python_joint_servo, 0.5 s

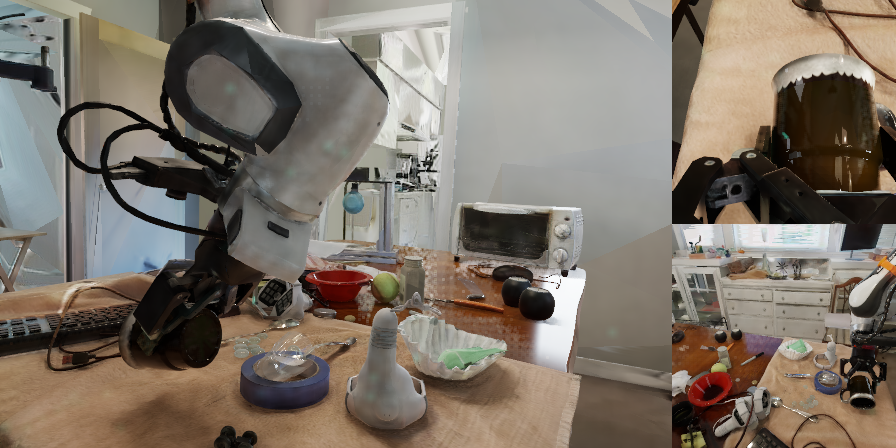R joints -8 7 3 -148 42 128 31, 355 86 86, -23 57 -79, 94 35 -3, 71. Camera 159 -368 262, 69 72 -10, 73 -69 4
arm.servo_j([-0.136, 0.120, 0.061, -2.589, 0.738, 2.237, 0.540])
arm.gripper.move(0.071)

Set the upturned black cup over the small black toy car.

arm.servo_j([-0.078, -0.116, 0.165, -2.733, 0.257, 2.457, 1.128])
arm.gripper.move(0.031)
